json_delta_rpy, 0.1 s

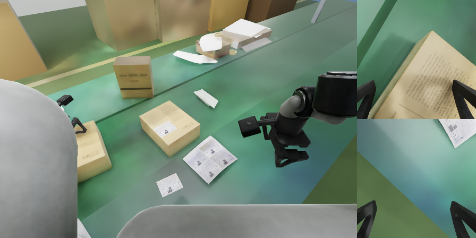R 339 -196 234, -3 -3 -100, 100 -4 -3, 89. L 548 486 91, 34 -40 -85, -41 -88 25, 90. Base. Camera 63 59 636, 70 1 -71, 0 -100 -1

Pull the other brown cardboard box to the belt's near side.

{"right": {"position": {"x": 0.0, "y": 0.0, "z": 0.3}}, "left": {"position": {"x": -1.5, "y": -1.0, "z": -0.5}, "rotation": {"roll": -0.5, "pitch": 0.2, "yaw": 0.0}, "grip": 0.99}}
